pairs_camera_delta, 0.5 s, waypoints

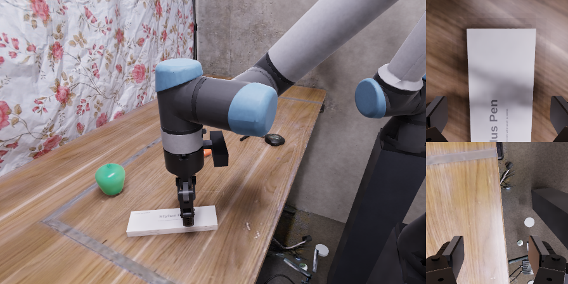R 457 -415 974, 1 87 49, 84 26 -47, 52. L -53 139 548, 1 87 49, 10 49 -87, 81. Camera 436, 0 -87 -49

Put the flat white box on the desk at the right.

R: position x=+0 y=-1 z=+0 grip=+1 | L: position x=+15 y=+23 z=+12 rotation rx=+0.0 ry=+0.0 rz=+0.1 grip=+1
